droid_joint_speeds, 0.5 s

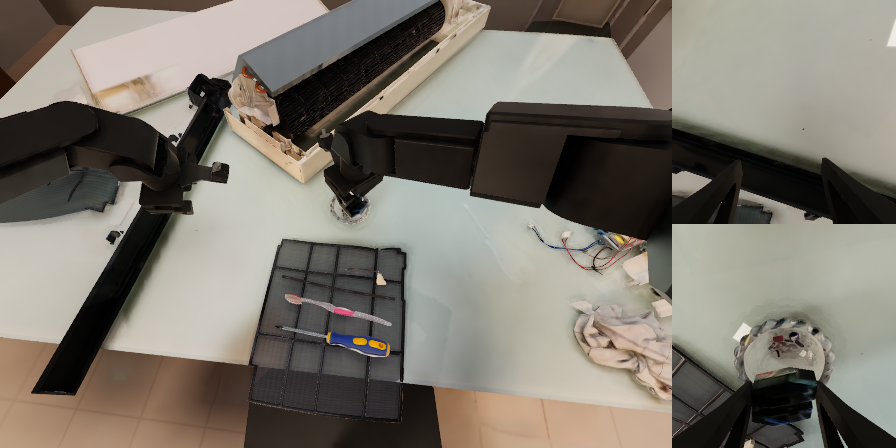R joints -61 10 92 -69 -74 -24 71, 576 -8 69, -2 2 -100, 61 -79 -2, 47. L joints 53 -53 -73 87 34 -45 -55, 544 305 116, 22 1 -98, -97 -5 -22, 60. Torso joints 20. Base. Camera 216 27 582, 50 0 -87, 0 -100 0

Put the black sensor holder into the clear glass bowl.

[0.00, -0.04, 0.00, 0.06, 0.00, 0.00, 0.00, 0.59, 0.00, 0.00, 0.00, 0.00, 0.00, 0.00, 0.00, 0.40, 0.000, 0.000, 0.000, 0.000]
